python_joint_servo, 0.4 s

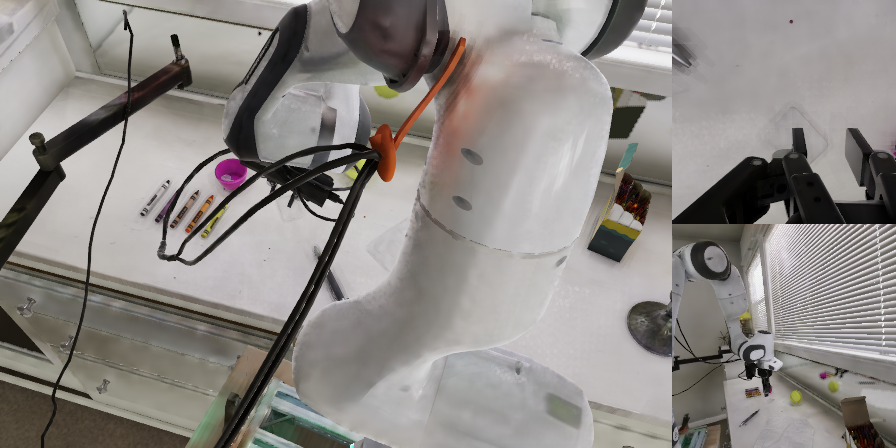R joints 2 18 37 -144 13 167 24, 366 350 53, -3 28 -96, -2 96 28, 33. Camera -219 -1 846, 56 24 -79, 40 -92 0
arm.servo_j([0.041, 0.317, 0.639, -2.507, 0.222, 2.911, 0.412])
arm.gripper.move(0.033)

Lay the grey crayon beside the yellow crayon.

arm.servo_j([-0.057, 0.212, 0.602, -2.626, 0.209, 2.983, 0.277])
